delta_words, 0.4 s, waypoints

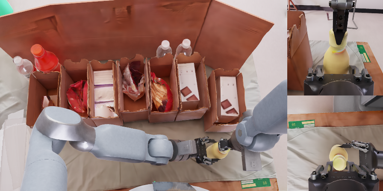R 294 982 119, 1 100 0, -100 1 -2, 35. L 292 1077 120, 82 57 6, 7 0 -100, 61. Camera 1172, 0 95 31, 100 0 0

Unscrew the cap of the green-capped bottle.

R left 1 up 27 away 1 ccw 1 close 35 L right 0 close 41
